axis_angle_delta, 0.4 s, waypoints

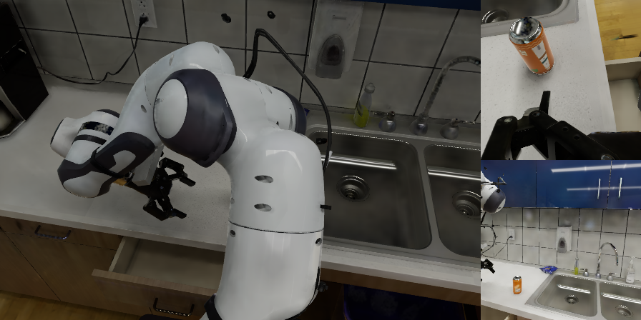R 449 230 315, 9 -75 -65, -99 1 -15, 86. Camera -115 8 1115, 67 11 -74, 16 -99 0

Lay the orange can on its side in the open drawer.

position: 10.0 -7.1 0.3; rotation: 0.07 1.00 0.01 8.9
